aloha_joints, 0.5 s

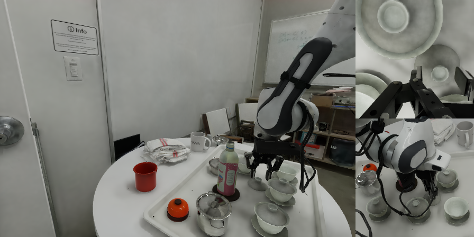R joints 14 44 -16 -119 32 159 32, 548 -53 48, -1 0 -100, 87 50 -1, 46. Camera 425 611 435, 61 -75 -26, -77 -64 2
[0.243, 0.765, -0.281, -2.082, 0.560, 2.782, 0.565, 0.53]

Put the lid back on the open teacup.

[0.226, 0.790, -0.264, -2.061, 0.563, 2.801, 0.563, 0.03]
